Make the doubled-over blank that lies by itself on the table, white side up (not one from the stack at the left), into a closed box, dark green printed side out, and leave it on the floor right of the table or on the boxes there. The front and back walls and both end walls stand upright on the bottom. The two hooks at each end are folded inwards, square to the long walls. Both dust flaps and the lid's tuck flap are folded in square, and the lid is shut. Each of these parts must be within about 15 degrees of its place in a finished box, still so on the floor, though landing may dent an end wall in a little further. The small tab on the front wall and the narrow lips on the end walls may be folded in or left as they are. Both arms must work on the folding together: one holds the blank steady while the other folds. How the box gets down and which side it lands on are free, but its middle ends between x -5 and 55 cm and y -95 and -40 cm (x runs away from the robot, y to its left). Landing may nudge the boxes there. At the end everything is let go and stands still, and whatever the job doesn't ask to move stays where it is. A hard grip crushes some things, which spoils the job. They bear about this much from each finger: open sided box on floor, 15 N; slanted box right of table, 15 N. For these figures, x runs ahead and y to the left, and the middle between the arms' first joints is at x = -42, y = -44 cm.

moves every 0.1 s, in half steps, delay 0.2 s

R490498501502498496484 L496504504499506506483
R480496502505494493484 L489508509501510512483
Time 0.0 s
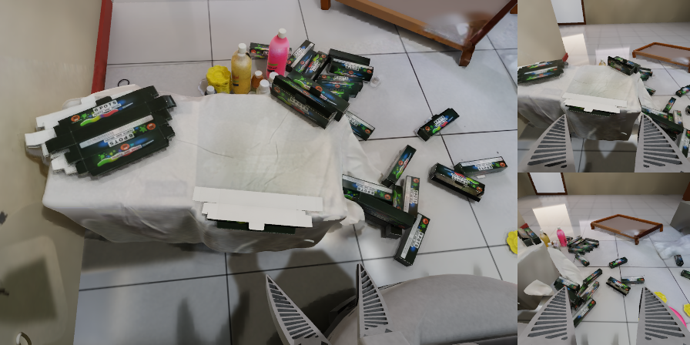C564 R659612281486562577599502516119e659566133 L523608269488561579599500515119e540563117

R460494501510488485476 L478516518501522526476
R440492499512482479485 L469524525500532538485
R420490499517476472476 L464534530498542550476
R409488501522472468485 L460540536499548556485
R397486500522468466476 L459546538499554560476
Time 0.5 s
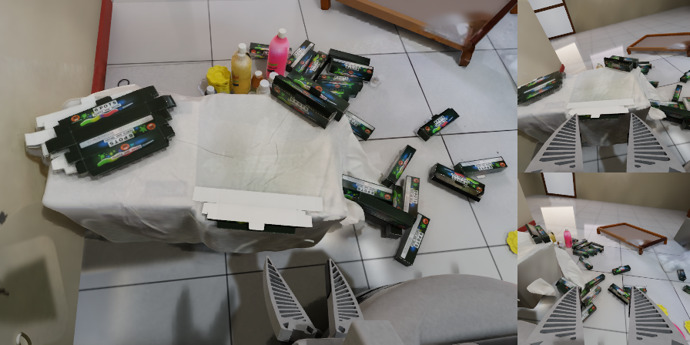C564 R649610282485557581596490525080e667562130 L518611273489558581598521498080e526558118

R395482504524468465485 L462552536499556562485
R396478508525468463476 L464556534499556564476
R398480508525470463485 L462558534499554564485
R406476515526472465476 L462556532499552562479
R407476517526472467485 L468554533499552558487
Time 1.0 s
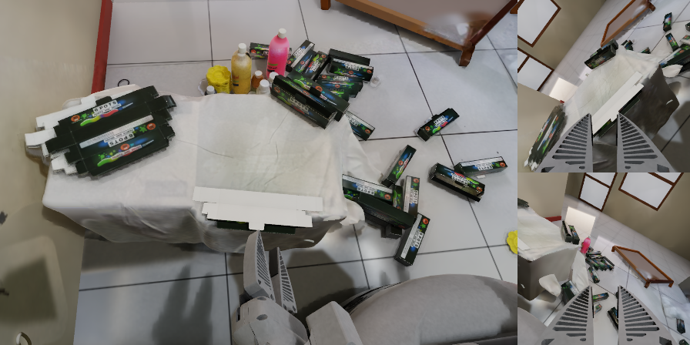C564 R621605282478547585579457544037e684564138 L508625281496554584562567460038e499547128

R420478517524476471480 L472548529500546552494
R432480516521478474489e493536562 L475542525501538544500
R454486515514486482493e490524535 L482528520500526530500
R469494506509492489500 L486516515500518520500
R485496504505496495500 L495504509501508510500
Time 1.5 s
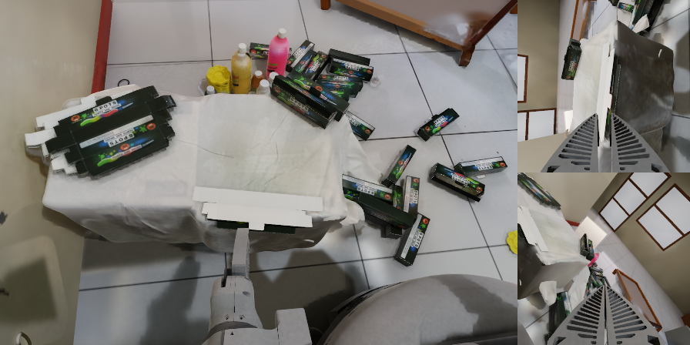C564 R600600284469537588554431548000e688575155 L501639285504554584508583445020e485540144

R494498501 L500500504
hold
hold
hold
L502506516
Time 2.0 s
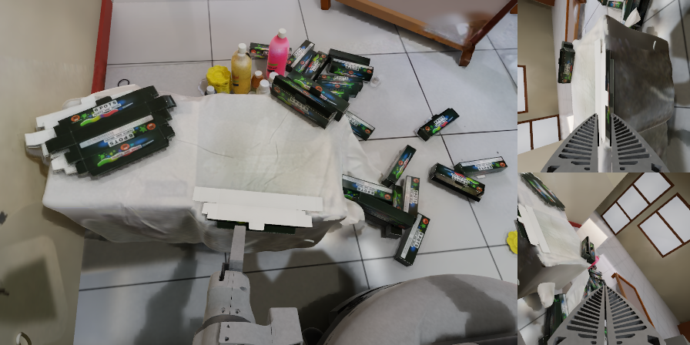C564 R596599285468536588551428548000e687577158 L500641286505555584499584445020e484540148

L502512530500502500500
L497510540
L498510538
L498508532
L497506526
L500504520
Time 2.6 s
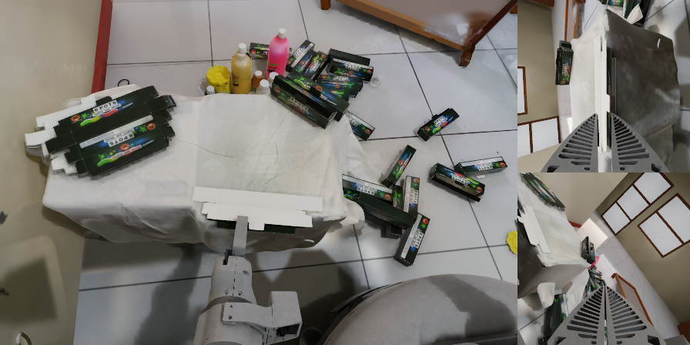C564 R596599285468536588550428548000e687577158 L500645293506555584499584445020e483543153

L500504518
L499502510500500500480
L500500504500500500480
L500502500500500500495
hold
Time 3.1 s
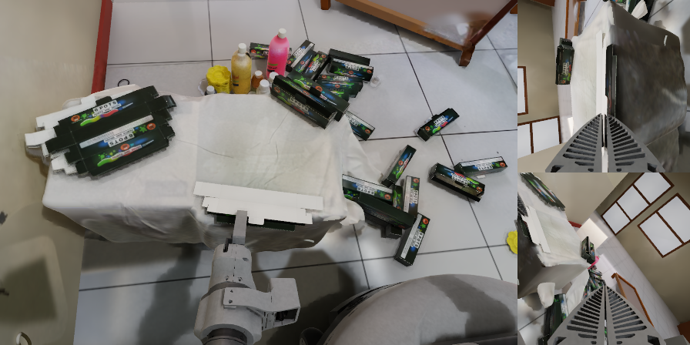C564 R596599285468536588550428548000e687577158 L500645297506554584499584446004e483545156

hold
hold
L500498500494500499497
L502494500490500501497
L502490504480500502497
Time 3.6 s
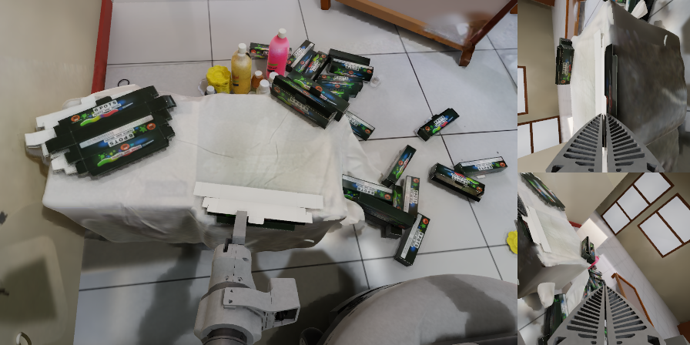C564 R596599285468536588550428548000e687577158 L500646297506555583499583445003e483545157

L500494504472500501497
L499490508476500501497
L499492508482500502497
L499494506490500501497
L498496504
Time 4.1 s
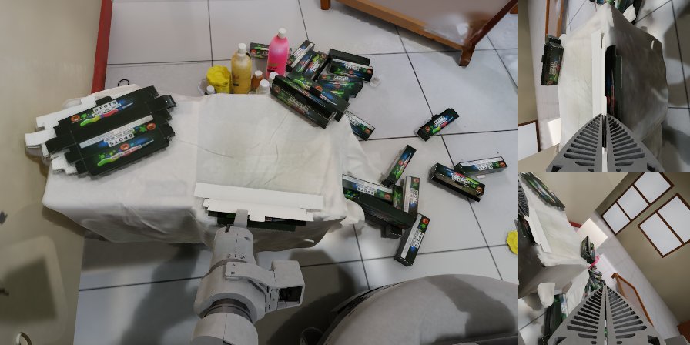C564 R596599285468536588550428548000e687577158 L501645297505570572498572430003e480541161

hold
hold
hold
L500500498500500500515
L500500500500500500515
L500502500500500500513
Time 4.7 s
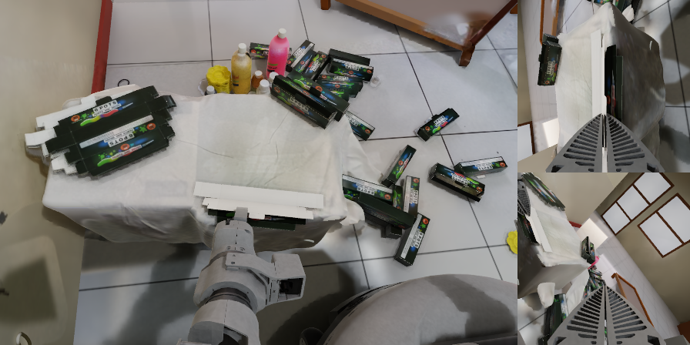C564 R596599285468536588550428548000e687577158 L500644297505571570498570429004e480539163

hold
hold
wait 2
L502504504500502498500
L503508508502504498500
L503508510
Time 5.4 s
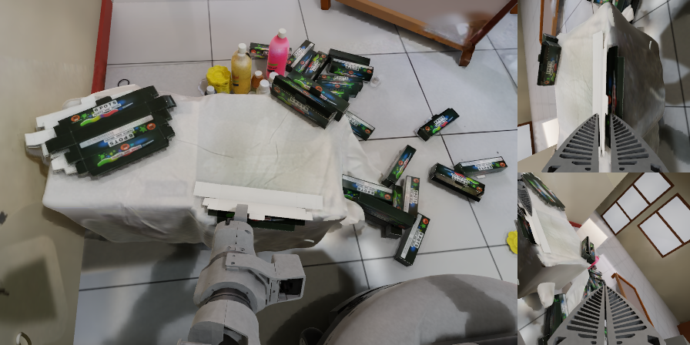C564 R596599285468536588550428548000e687577158 L500645297505572570498570428017e480540163

L503506510502502498500
Re492496483 L501500508502502498482
Re492496483 L500498504500502498482
hold
hold
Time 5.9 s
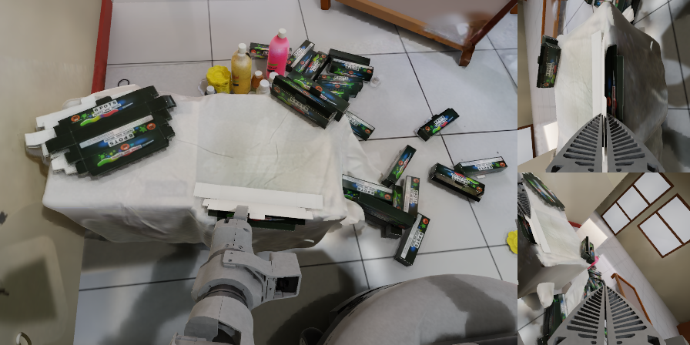C564 R596599285468536588550428548000e686577157 L501646299508570571497571430003e480540165

L500504498
L500504498
R494500503502498498500 L502490498
R487500505502496496500 L502478498
R475496509507492491500 L508448503504502498497
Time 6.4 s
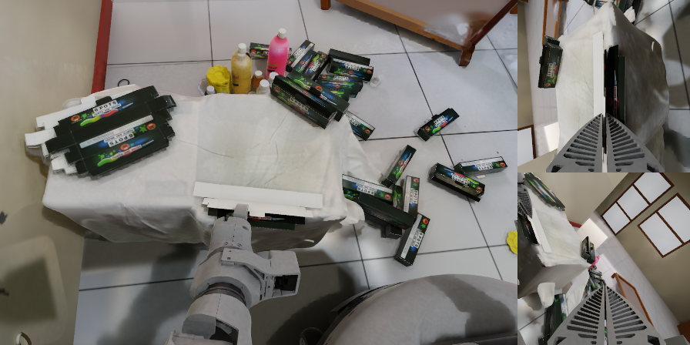C564 R596599285468536588550428548000e686577157 L501645299509571570498571429002e479540165

R463494510510490487500 L513430506508504497497
R456496517510488485500e477518525 L533426510515508494497
R449494522512486483500e475518525 L547426515519512490497
R445494522514484484500 L557428527524514487497
R443496522514484484500 L564432538524514487497
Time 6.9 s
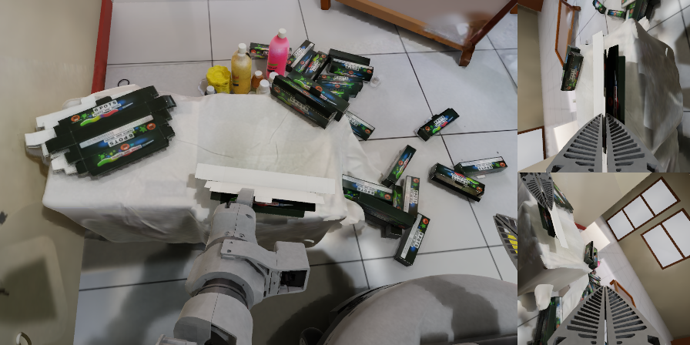C564 R588599287464534587538420547000e684580163 L504629303513564576497577436003e479536161

R447496526514484484500 L567440546524512487497
R446496530514484484500 L570440556527512489497
R448496532514484482500 L571446561527512489497
R448496534514484482500 L573448565527514489497
R451498537514484484500e486510549 L569452564527512489497
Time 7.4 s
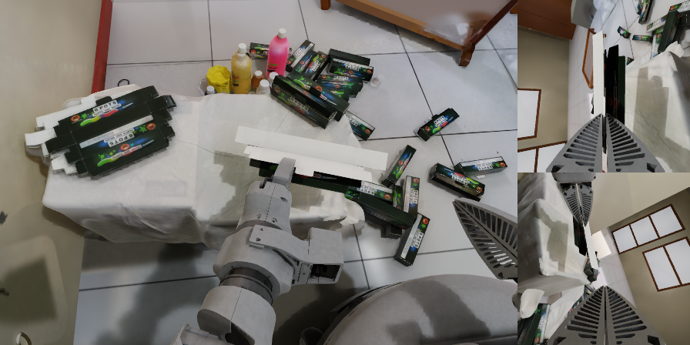C564 R574599293457531585519411542000e680584174 L522615312529545584500588453003e480540163

R455500539514484484500e488508549 L563454562525510491497
R465502538512486483500 L545462548519506492497
R471502539512488485500 L528470535515504496497
R480500530509492489500 L512482520508502499498
R490502521505494493500 L503488508
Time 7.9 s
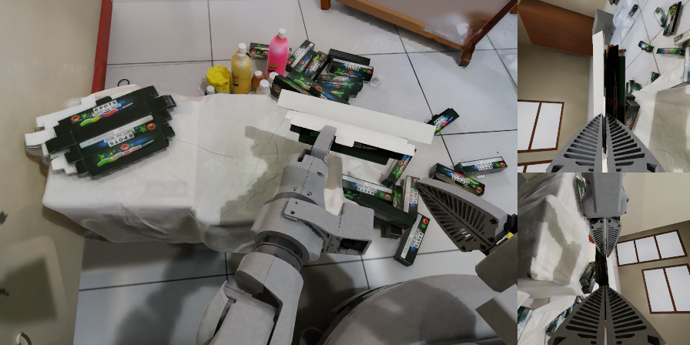C564 R563600301450529582501406533000e678586186 L538608324540528588504595468003e482549172

R495500511 L500492504
R499502506 L500494502
R500504500 L500494502
L502494502
L500496502
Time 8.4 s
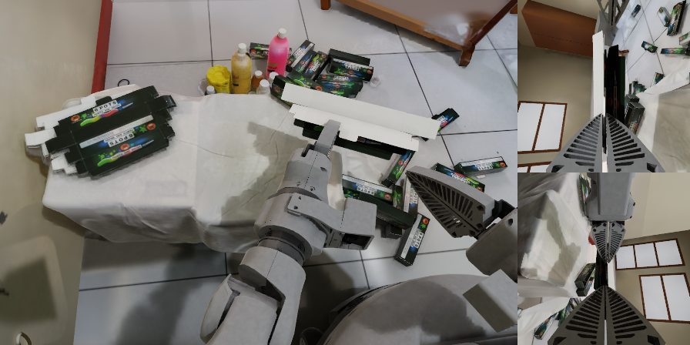C564 R560599304449528581495405530000e677587191 L539607325540526588504595470002e483550173

L500496502
hold
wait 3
R479508522502498500500
R461516544
R463514554504498500500
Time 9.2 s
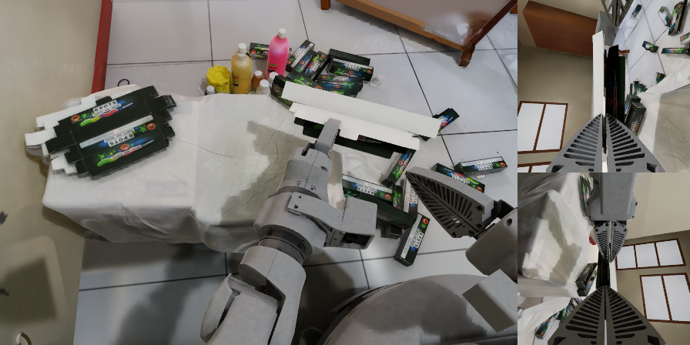C564 R560600305448528581495405530000e677587191 L539606325540525588504596471002e483550173

R474514551506496501500
R497522546504492502500
R511528540502488504500
R525536543502478504500
R531542548502472504500
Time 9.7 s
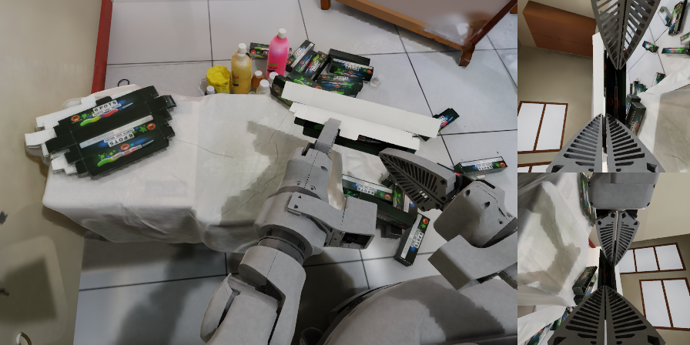C564 R554606316444526579495404529000e674587199 L539606325540525588504596471002e483550173

R541536563501466506500
R542530571501460508500
R542504575503460508500
R536482573503460508500
R523442563501466508500
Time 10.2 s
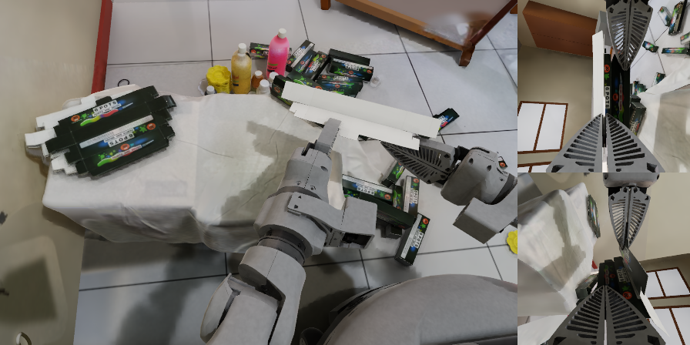C564 R561615329422522558494404528000e685579215 L539606325540525588504596471002e483550173

R510410552501470508500
R491404521501480506500
R484410498502488504500
R480416484502494502500
R482418482
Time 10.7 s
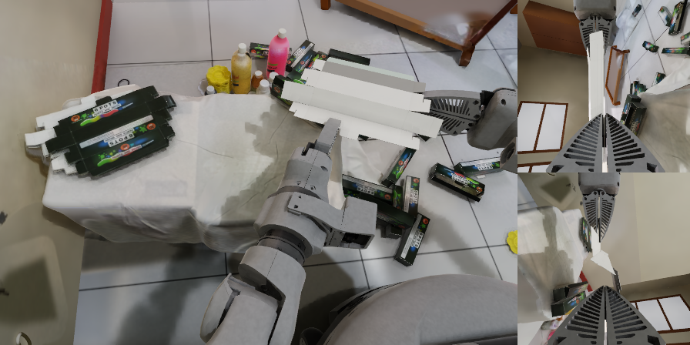C564 R564599340409516537494404527000e683569236 L539606325540525588504596471002e483550173

R478428465
R476438449 L500504498
R472466432 L500504498
R472484428e517518458
R476504433e509522457
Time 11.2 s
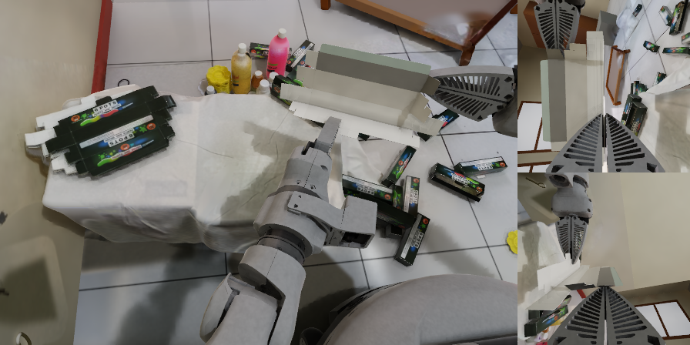C564 R557580331408515535494403525000e690568233 L538606326540525588504596471003e483550173

R479520435
R486528448
R489530460
R493524475
R496518483
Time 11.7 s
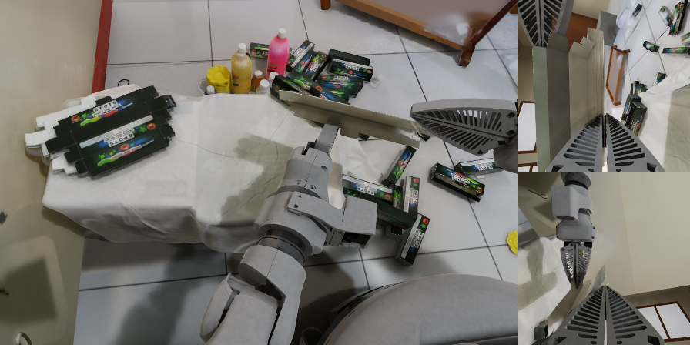C564 R552580317408515535494404526000e694571224 L539606326540525588504596471003e483550173

R507500471490518497514
R516488451478536495508
R510494447468536498520
R505504456464532502514
R499504474463522510509
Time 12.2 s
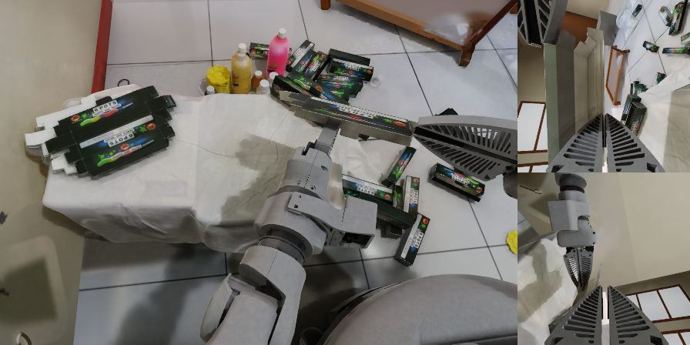C564 R554581310414521547497407536010e696574215 L539606325540525588504596471003e483550173

R494506479460514513500
R497506490475506509500
R496500496492502503500
hold
hold
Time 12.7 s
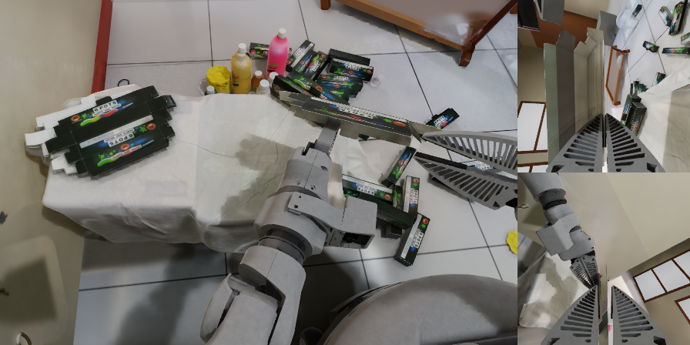C564 R554582305420530552508420560020e691580208 L539606325540525588504596471003e483550173

hold
hold
R495496507498500502500
R490494513496498504500
R482500520
R473506525
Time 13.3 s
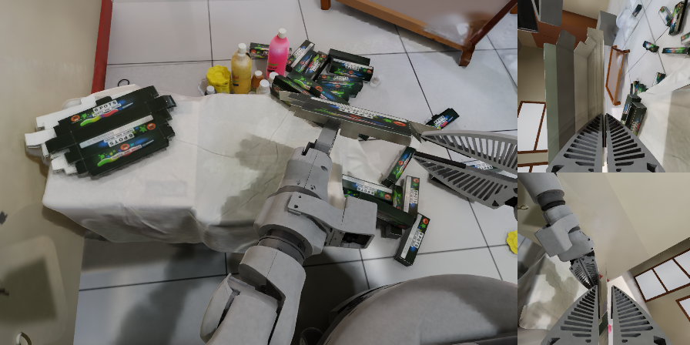C564 R553582305420531551509421561020e690580208 L539606325540525588504596471003e483550173

R474508517500500500491
R482504514500500500491
R491502509500500498483
R498502504500500498489
hold
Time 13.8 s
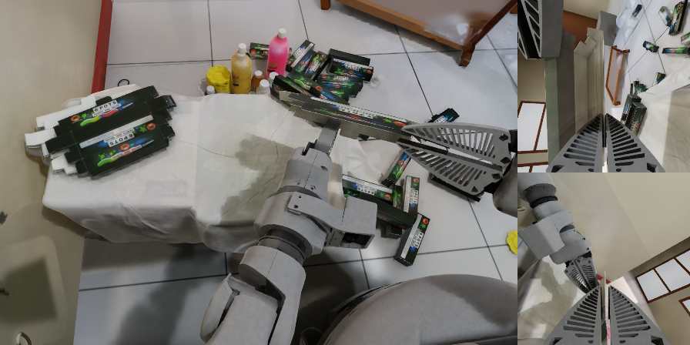C564 R548583309419531550509422562006e685581212 L539606325540525588504596471003e483550173

hold
hold
R502506504506500497499
R504508504513500495499
R505512507517498494499
R507514509519498494499
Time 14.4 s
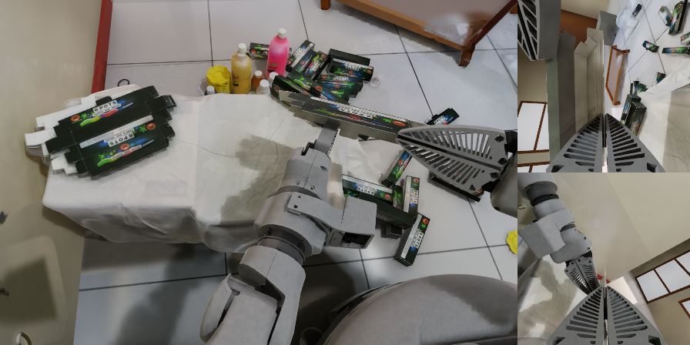C564 R548583309419531551508421560001e685581212 L538606325540525588504596471003e483550173

R507516509517498494499
R505514507515498494499
R504510504527496489499
R502508502542494485499
R502510500561492479499
